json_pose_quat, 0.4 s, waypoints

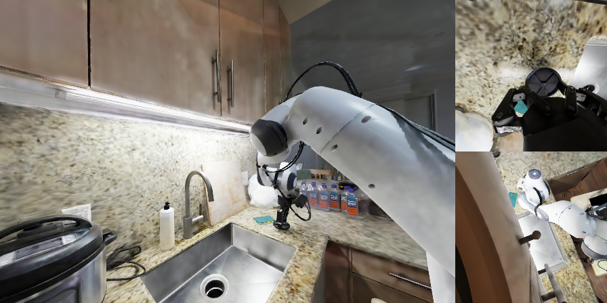R 462 -445 184, 12 5 -99, -14 99 3, 75. Camera 111 324 587, 70 -71 1, -71 -70 -2
{"arm": {"position": [0.462, -0.445, 0.184], "rotation": [0.061, -0.067, 0.996, 0.019], "gripper": 0.075}}

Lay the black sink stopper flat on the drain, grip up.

{"arm": {"position": [0.480, -0.274, 0.192], "rotation": [0.095, -0.057, 0.994, 0.022], "gripper": 0.034}}
